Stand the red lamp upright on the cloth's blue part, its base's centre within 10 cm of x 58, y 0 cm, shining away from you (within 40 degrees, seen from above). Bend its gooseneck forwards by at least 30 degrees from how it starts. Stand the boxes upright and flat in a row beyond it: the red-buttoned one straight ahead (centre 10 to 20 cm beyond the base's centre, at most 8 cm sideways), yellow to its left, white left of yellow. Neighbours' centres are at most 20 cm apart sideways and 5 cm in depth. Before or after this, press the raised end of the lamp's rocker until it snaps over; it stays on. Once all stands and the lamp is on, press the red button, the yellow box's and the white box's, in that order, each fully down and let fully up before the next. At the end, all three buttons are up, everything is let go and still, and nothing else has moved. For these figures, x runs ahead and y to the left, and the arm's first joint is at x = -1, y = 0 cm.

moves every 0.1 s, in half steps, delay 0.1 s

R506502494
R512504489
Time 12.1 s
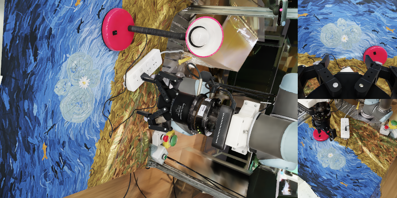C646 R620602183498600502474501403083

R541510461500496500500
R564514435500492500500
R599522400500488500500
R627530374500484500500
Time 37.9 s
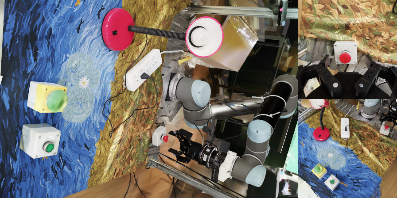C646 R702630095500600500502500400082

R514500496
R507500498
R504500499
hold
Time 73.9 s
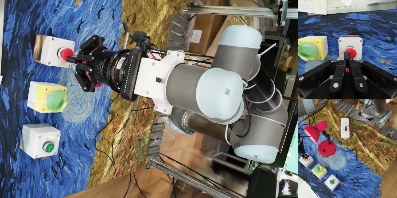C646 R589629209501600499467500406000

R449480344
R454504356
R460522373
R473536411
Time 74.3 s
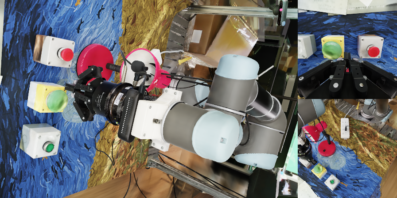C646 R583627192501600499467500406000

R483544444
R490540467
R495534484
R497528491
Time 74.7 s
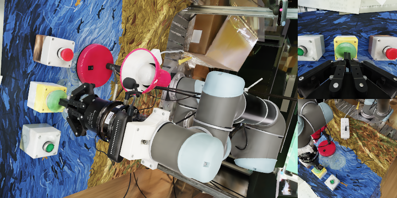C646 R580632184501600500467500406000

R497522495
R499514496
R499510496
R501506496
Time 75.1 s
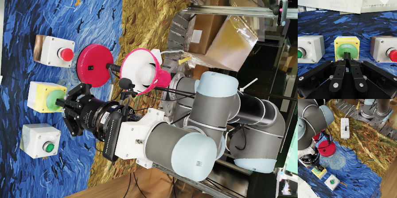C646 R580634184500600500467500406000

R501506496
R501506496
R501506496
R501506496
R501506496
R501506496
R501506496
R501506496
R501506496
R501506496
R501498496
R501490496
R498468487
R493446477
R477448437
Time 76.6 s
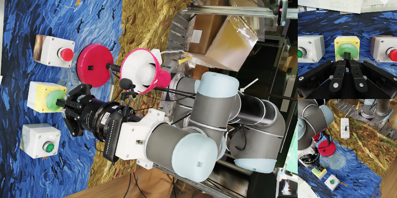C646 R580633183501600500467500406000

R462458401
R447474364
R438488340
R442508352
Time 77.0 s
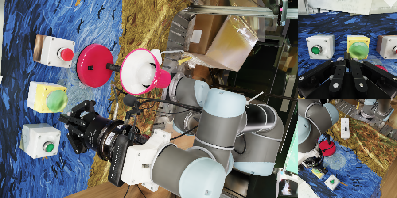C646 R575628171501600500467500406000

R449526369
R465540408
R477548442
R486544468
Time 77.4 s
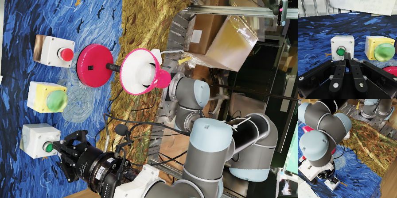C646 R569631157501600500467500406000

R493540483
R497530491
R500522494
R499514496
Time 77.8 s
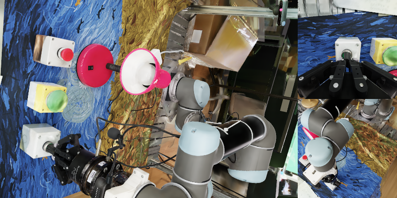C646 R569635155500600500467500406000

R501510496
R501508496
R501506496
R501506496
R501504496
R501504496
R501504496
R501504496
R501504496
R501504496
R501504496
R501504496
R501496496
R501490496
R504452493
R508416490
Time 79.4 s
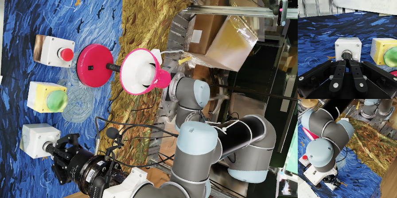C646 R569635155500600500467500406000

R532390462500500500540
R555370436499500502540
R585374404499500502540
R606386379499500502540
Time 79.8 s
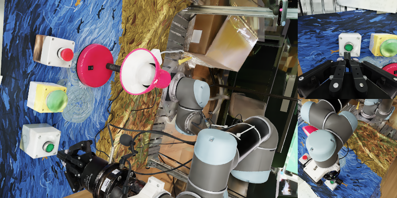C646 R573622150501600500467500406014

R608408378500500500540
R604424385500500500540
R580446413500500500540
R559462438500500500540
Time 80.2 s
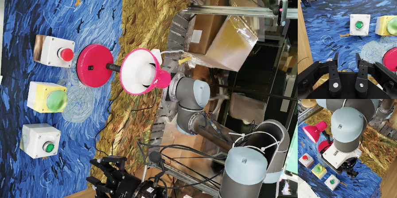C646 R584612138500600499467500406047

R536476462500500500530
R522486478500500500516
R513492487
R507494492
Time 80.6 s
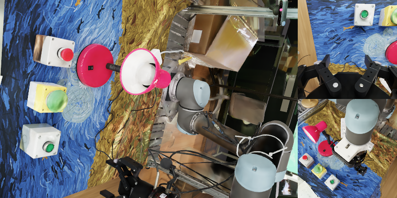C646 R589609132501600499467500406082

R504496495
R503496497
R503496497
hold
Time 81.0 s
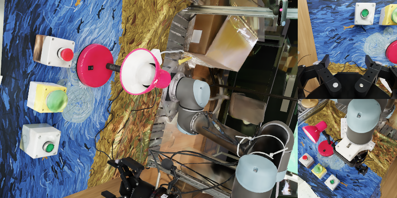C646 R590609131501600499467500406082

hold
hold
hold
hold
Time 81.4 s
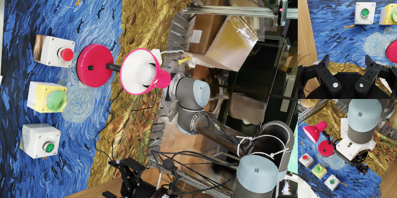C646 R590608131500600499467500406082

hold
hold
hold
hold
